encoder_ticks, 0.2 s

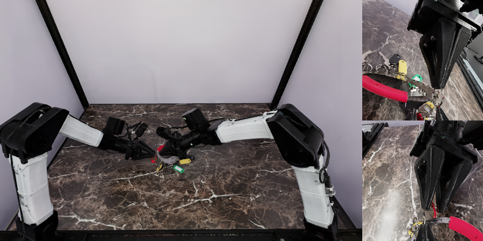R joints 50 122 82 0 -41 -25, 286 72 95, -9 87 -49, 100 6 -8, 2. L joints -20 114 53 9 74 18, 297 119 77, -17 -96 -21, -85 4 52, 19. Camera -171 2 656, 76 0 -65, -1 -100 0
2618,3436,2978,2044,1583,1769,2,1822,3340,2656,2150,2890,2254,19

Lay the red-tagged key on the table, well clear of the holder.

2619,3435,2978,2046,1600,1768,0,1826,3336,2648,2140,2900,2260,18
